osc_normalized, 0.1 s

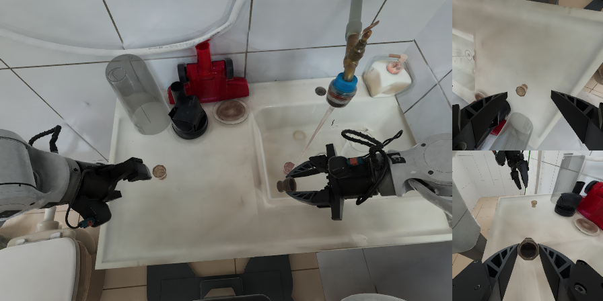R 267 -181 111, 14 80 -58, 99 -17 0, 34. L 296 166 99, 23 -33 -92, -29 88 -38, 90. Camera 109 -27 629, 44 -3 -90, -7 -100 0

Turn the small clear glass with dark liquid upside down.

[0.000, 0.000, 0.000, 0.000, 0.000, 0.000, 0.39, 0.032, -0.162, 0.037, -0.054, -0.005, -0.092, -1.00]
